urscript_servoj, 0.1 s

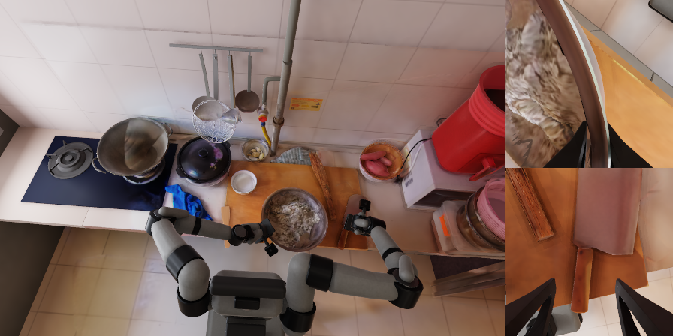R joints -44 95 -64 -106 104 31 15, 333 -454 147, 33 -8 -94, -27 -96 -1, 55. L joints -61 33 -100 -122 -34 31 -35, 295 -79 107, 25 -40 -88, -44 76 -47, 14. Camera -82 -4 1343, 49 1 -87, 5 -100 2
servoj([-0.7690, 1.6507, -1.1093, -1.8488, 1.8069, 0.5497, 0.2648]) # right
rq_move(98) # right
servoj([-1.0604, 0.5817, -1.7381, -2.1217, -0.5897, 0.5429, -0.6172]) # left
rq_move(214) # left

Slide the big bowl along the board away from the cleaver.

rq_move(97) # right
servoj([-1.0710, 0.6397, -1.7752, -2.1512, -0.5999, 0.5181, -0.5888]) # left
rq_move(255) # left
